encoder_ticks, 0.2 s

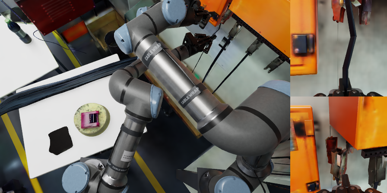R joints -47 -116 -61 -140 24 139, 672 -200 523, 41 -87 -28, -91 -42 0, 0. L joints -110 -155 -63 45 50 -4, 730 -277 320, 50 -86 8, -86 -50 0, 6. Camera 78 6 1071, 36 6 -93, 8 -100 -4
1513,729,1356,455,2321,3627,0,800,284,1326,2559,2619,2000,6

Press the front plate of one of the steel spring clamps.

1510,727,1356,453,2314,3629,0,800,284,1325,2559,2619,2000,0
